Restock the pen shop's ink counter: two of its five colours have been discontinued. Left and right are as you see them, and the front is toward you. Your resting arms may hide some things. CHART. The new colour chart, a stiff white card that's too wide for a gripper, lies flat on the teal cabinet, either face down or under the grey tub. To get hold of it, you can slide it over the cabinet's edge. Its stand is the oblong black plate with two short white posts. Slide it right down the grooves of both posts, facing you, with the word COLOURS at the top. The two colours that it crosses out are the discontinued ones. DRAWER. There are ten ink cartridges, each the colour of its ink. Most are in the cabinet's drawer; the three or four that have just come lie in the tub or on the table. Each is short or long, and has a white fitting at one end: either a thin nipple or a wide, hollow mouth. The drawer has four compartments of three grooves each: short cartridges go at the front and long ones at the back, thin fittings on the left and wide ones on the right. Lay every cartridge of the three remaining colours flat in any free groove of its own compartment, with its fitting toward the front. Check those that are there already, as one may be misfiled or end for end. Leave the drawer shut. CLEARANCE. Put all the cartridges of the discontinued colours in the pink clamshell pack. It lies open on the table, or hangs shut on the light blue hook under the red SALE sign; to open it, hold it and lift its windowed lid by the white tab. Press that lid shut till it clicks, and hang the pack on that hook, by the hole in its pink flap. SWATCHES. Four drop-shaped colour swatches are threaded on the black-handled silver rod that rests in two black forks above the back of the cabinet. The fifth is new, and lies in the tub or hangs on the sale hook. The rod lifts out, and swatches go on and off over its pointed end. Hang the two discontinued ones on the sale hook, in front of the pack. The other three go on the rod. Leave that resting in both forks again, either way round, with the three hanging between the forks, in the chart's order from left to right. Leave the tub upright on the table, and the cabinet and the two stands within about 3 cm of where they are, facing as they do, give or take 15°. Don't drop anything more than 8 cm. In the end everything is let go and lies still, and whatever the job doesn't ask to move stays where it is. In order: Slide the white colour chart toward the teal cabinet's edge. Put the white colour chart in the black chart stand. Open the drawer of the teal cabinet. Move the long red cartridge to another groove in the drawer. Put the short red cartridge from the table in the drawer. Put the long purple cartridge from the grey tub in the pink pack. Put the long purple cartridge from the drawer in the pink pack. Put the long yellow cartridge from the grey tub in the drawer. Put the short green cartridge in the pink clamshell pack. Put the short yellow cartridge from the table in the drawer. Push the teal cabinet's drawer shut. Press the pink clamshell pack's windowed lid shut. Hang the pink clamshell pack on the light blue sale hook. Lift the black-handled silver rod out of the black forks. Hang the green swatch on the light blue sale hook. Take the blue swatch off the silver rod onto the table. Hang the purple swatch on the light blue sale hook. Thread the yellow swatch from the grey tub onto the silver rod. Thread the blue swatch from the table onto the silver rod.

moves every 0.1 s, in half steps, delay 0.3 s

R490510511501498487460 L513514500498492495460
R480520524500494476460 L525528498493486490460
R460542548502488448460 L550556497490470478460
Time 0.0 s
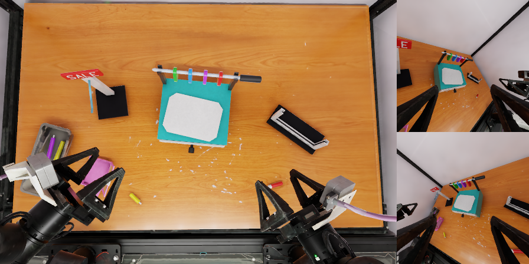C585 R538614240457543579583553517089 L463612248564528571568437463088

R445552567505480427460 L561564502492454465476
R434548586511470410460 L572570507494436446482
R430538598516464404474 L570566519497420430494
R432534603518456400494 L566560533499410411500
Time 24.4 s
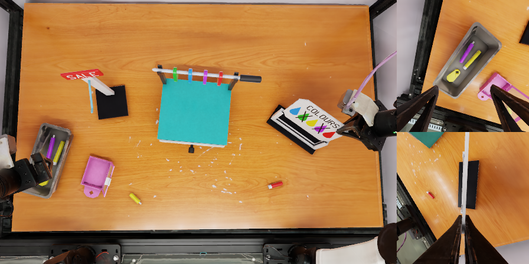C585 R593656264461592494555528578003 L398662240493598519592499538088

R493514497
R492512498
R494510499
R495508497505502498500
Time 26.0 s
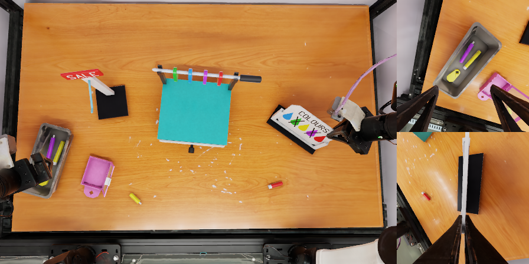C585 R592665262460591494555530578003 L398662240493598519592499538088

hold
hold
hold
R496502498
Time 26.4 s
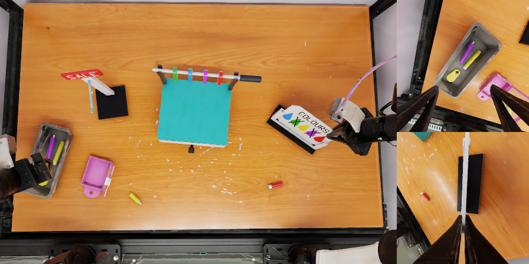C585 R592665262460592495555528578003 L398662240493598519592499538088

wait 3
R500502500500500500523
R500502500500500500523
R500502500500500500518
hold
hold
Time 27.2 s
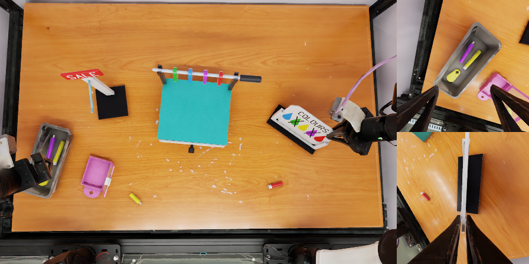C585 R592665262460592495555528578017 L398662240493598519592499538088

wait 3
R507490499
R514480498
R516472499
R516468499
R520458496
R522450495
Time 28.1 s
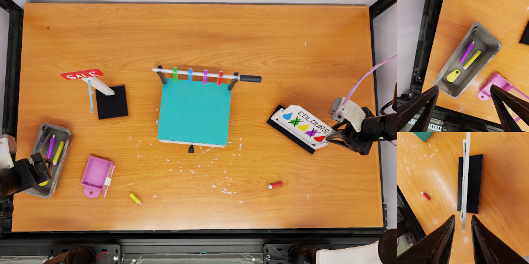C585 R592664262460592495555528579026 L398662240493598519592499538088

R508444493495502496511
R492444488492504494511
R452450475483510483507
R423450471480518473500
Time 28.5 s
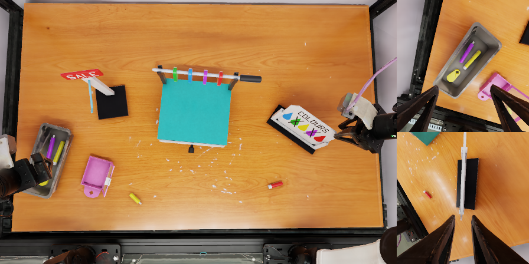C585 R595658264460592497555527579028 L398662240493598519592499538088

R386450465480528458500
R367448458485536447500
R362458451497550441500
R365474457506560439500
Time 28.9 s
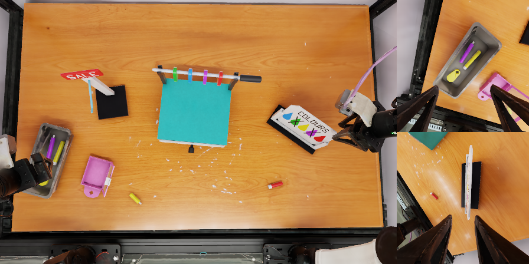C585 R588652263465593492558529577036 L398662240493598519592499538088

R368492467520570443500
R370500481533576447500
R370510490551582457500
R369514497562584467500
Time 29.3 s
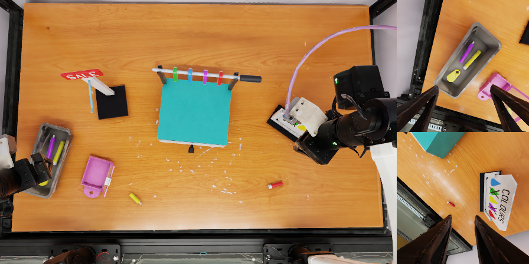C585 R561646255487599489570517569036 L398662240493598519592499538088

R369520501572584483500
R366520508581584496500
R366528513584582513500
R360532517585578526500
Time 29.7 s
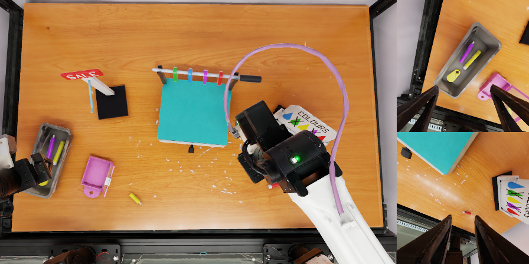C585 R536650247507600503585492552036 L398662240493598519592499538088

R369544521580572537500
R375552526573566543500
R407550534561554539500
R431540545552544535500
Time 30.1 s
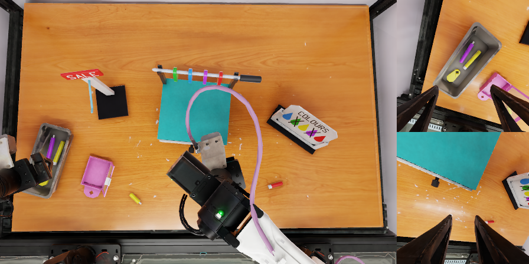C585 R514656242510595530596482523036 L398662240493598519592499538088

R462528557540534527500
R482524562533524520500
R493512552525518512500
R499502541523514508500
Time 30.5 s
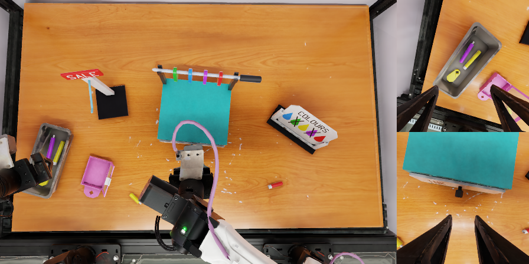C585 R500667242506588546600493502036 L398662240493598519592499538088

R504492535520512505500
R506488529521512503500
R510490527519512502500
R511490525517512501500
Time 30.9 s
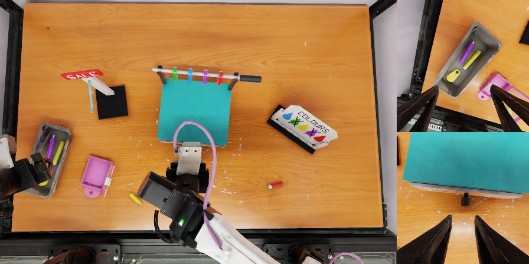C585 R497670246503587550600498498036 L398662240493598519592499538088

R510490522515510500500
R509490518512508499500
R508492512509504500500
R506496505
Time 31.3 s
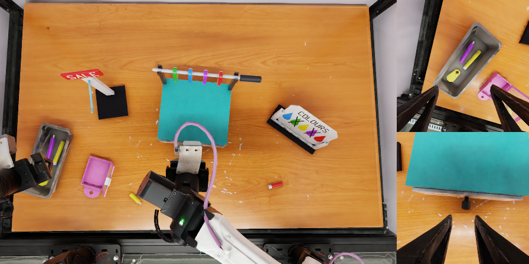C585 R497670247503585553600500495036 L398662240493598519592499538088

hold
R500494500
R496494498
R496494498
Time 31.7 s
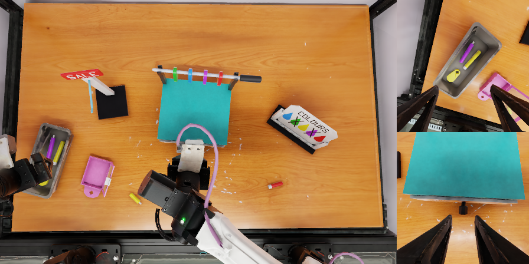C585 R499670249505582557600499492036 L398662240493598519592499538088

R496494498
R498494499
R498494499
R498494499
R498494499
R498494499
R498496499
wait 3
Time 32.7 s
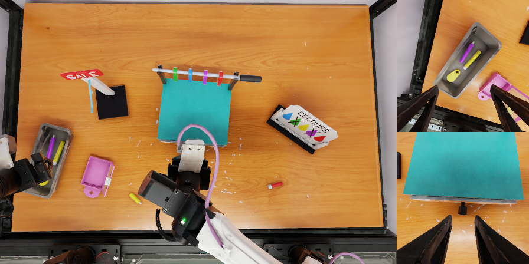C585 R499669249505582557600500492036 L398662240493598519592499538088

hold
R497512507
R497522516
R496532522
R495540524
R493542515
R493542506
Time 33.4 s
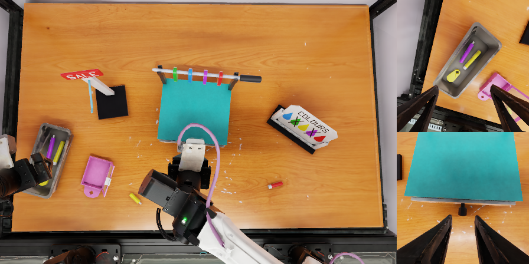C585 R499669250504581558600501492036 L398662240493598519592499538088

R496536500495498497473
R496530498495498497473
R499530497495498496483
R497532497
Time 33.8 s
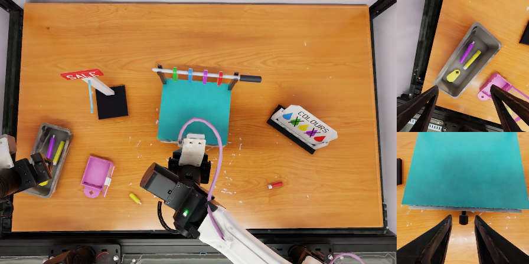C585 R498670253503581559600502492032 L398662240493598519592499538088

R497530497
R497530497
R497530497
R497530497
R493530477
R492530456
R491532430
R490532403
R491532401492498498500
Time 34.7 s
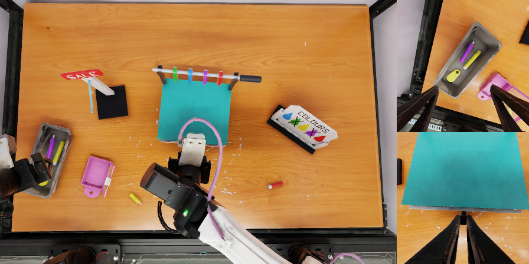C585 R498670253504581559600502491011 L398662240493598519592499538088

R491532390487498499500
R490532388487500500500
R491532396487500500500
R492532388487500500500
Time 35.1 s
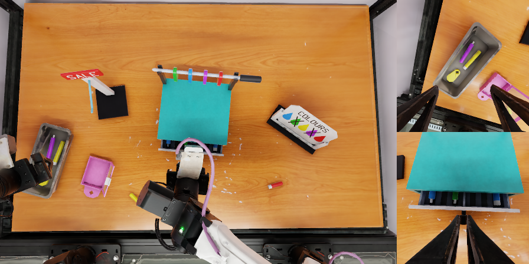C585 R498670246505578563600500491010 L398662240493598519592499538088

R492532384486500502500
R494532400486500502500
R493532406486500502500
R495532416486502502500
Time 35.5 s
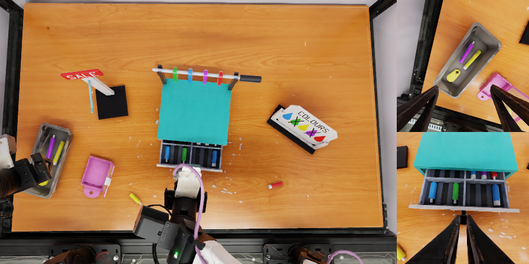C585 R497670235506577563600500492010 L398662240493598519592499538088

R494532418486502502500
R494532413486502502500
R494532418486502502500
R494532422484502501500
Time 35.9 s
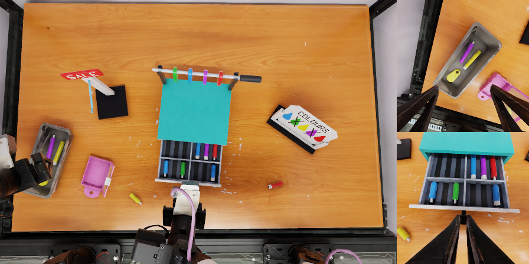C585 R496670225505577563600500492010 L398662240493598519592499538088

R497532439485502500500
R498532453485502500500
R498532462485502500500
R498530466485502500500
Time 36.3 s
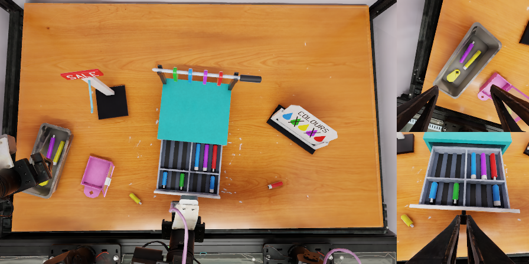C585 R495670218504577564600500493010 L398662240493598519592499538088

R498532466485500500522
R498532466486500498522
R499528469488500497515
R504520482495500496500
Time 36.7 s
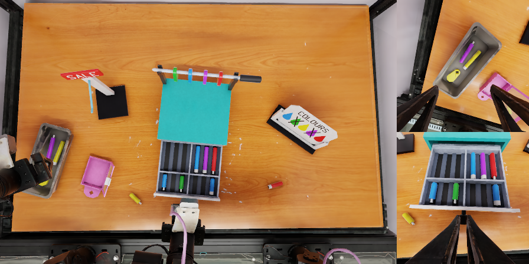C585 R495670216504578563600501492013 L398662240493598519592499538088

R506506496
R508498506
R507496508
R507496508
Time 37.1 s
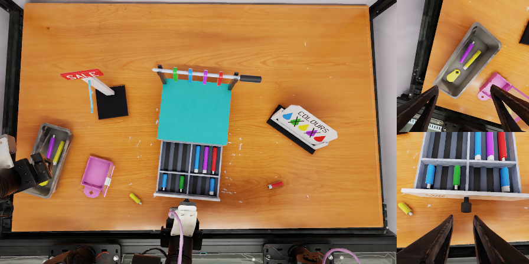C585 R494675211504582557600501492031 L398662240493598519592499538088

R506478507
R506460507
R510432520497498492500
R510406536492494490500
R510386553482488483500
R525382565474484475500
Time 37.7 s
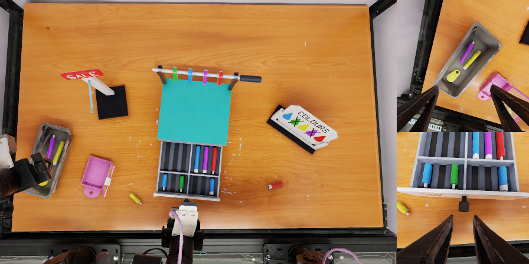C585 R495675211506582556600499492031 L398662240493598519592499538088

R537392563468478465500
R545402556462474458500
R541424539465472462500
R537450524467474462500
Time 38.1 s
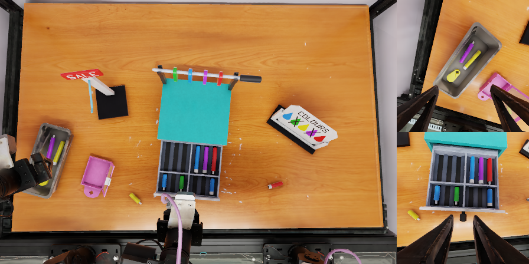C585 R495661219510585551600493493031 L398662240493598519592499538088

R533478504474480470500
R522488495482484481500
R514492493490490489500
R506492496492492494500
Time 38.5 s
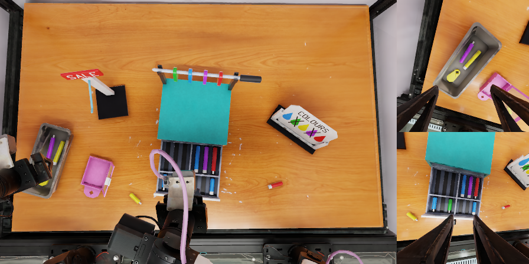C585 R499649228518589541598480502031 L398662240493598519592499538088

R503492499495494497500
R500492500496496498500
R497492501
R497494503
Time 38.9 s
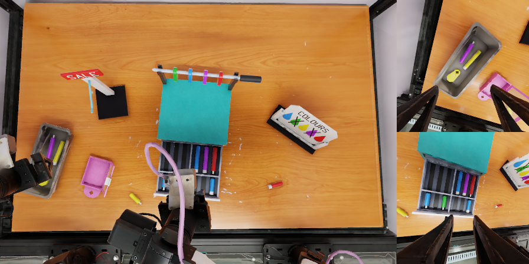C585 R501649227522590538596474506031 L398662240493598519592499538088

hold
hold
hold
hold
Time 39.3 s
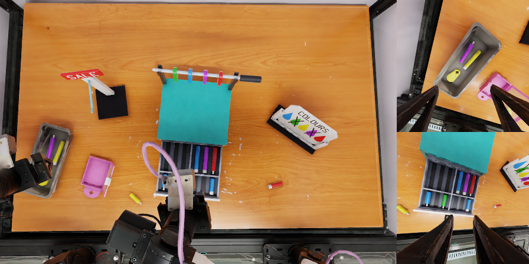C585 R501648227522590537596473509031 L398662240493598519592499538088

hold
hold
R507508510494504504488
R515518520486508507487
R528540539474514514491
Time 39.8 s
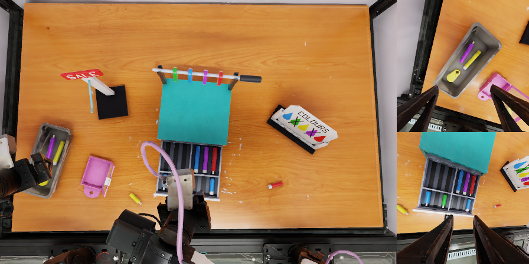C585 R501648227522590537596473509031 L398662240493598519592499538088

R537558553467520520500
R543574560461520528500
R540576561459520536500
R527568552465514541500
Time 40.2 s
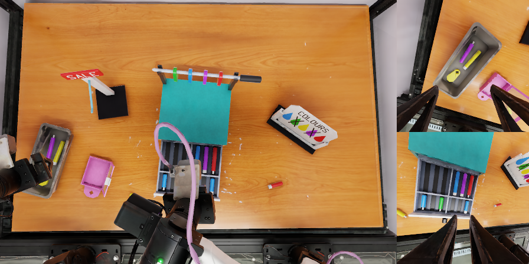C585 R505650231522593528597476505019 L398662240493598519592499538088

R515558544472510542500
R499544526481502535500
R487536514489498528500
R480526500493494519500
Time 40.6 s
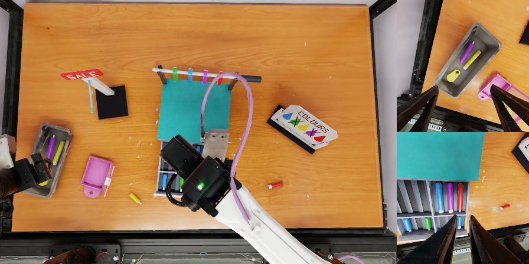C585 R515661243513599506599487492019 L398662240493598519592499538088

R483518494497494512500
R487512494498496508500
R491512491
R493512492
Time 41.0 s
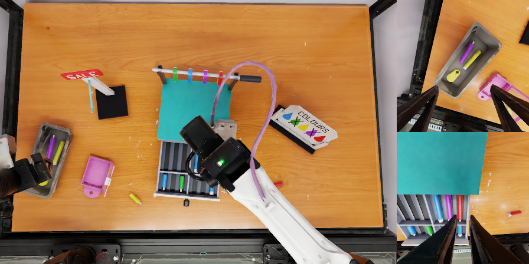C585 R516665246502600501599498490019 L398662240493598519592499538088

R495512491
R496508494
R496502498
R497498501
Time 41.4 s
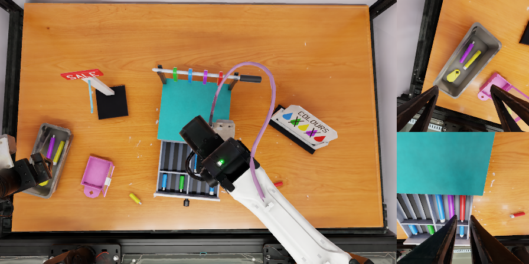C585 R515666246501600500600499491019 L398662240493598519592499538088

R498496499
R500496500
R501496498
R501494498
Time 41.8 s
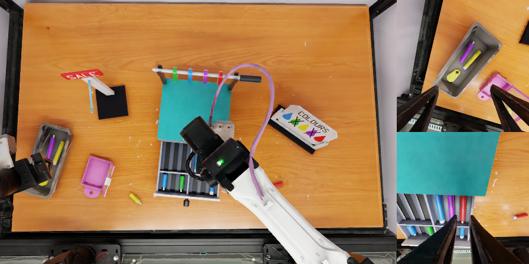C585 R515667246500600500600500491019 L398662240493598519592499538088

R501494498
R500494500
R500494500
R500494500
R500496500
R501496498
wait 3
